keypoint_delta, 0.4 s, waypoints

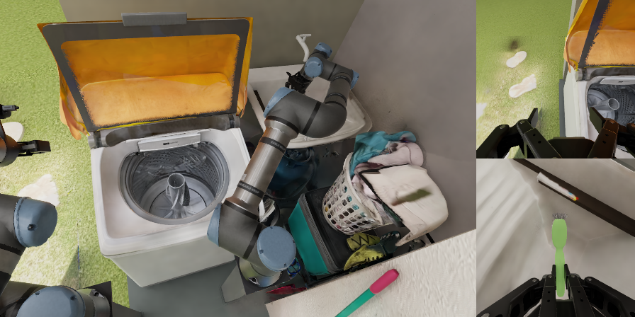R 410 971 1007, -24 96 -13, -71 -9 70, 16. L -462 658 394, -16 85 51, 95 0 30, 87. Camera 1818, 13 83 54, 99 -15 0

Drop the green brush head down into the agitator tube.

R502495500488498511511501489 L499498499504500501496500499
